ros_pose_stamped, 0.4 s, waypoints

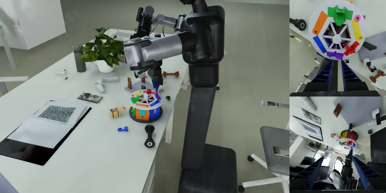R 387 -141 302, 1 72 -69, -91 -28 -30, 95. L 216 76 165, -1 0 -100, 64 -77 -1, 29. Camera -52 1177 834, 25 -80 -54, -96 -29 0
right_pose: {position: {x: 0.3875, y: -0.1411, z: 0.3015}, orientation: {x: -0.772, y: 0.500, z: 0.209, w: 0.332}}
right_gripper: {position: 0.0948}
left_pose: {position: {x: 0.2164, y: 0.0755, z: 0.1650}, orientation: {x: -0.941, y: -0.338, z: 0.005, w: 0.004}}
left_gripper: {position: 0.0288}

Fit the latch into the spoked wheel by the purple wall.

right_pose: {position: {x: 0.3873, y: -0.1409, z: 0.3015}, orientation: {x: -0.772, y: 0.500, z: 0.210, w: 0.332}}
right_gripper: {position: 0.0958}
left_pose: {position: {x: 0.2394, y: 0.1235, z: 0.1840}, orientation: {x: -0.822, y: -0.569, z: 0.001, w: 0.000}}
left_gripper: {position: 0.0278}
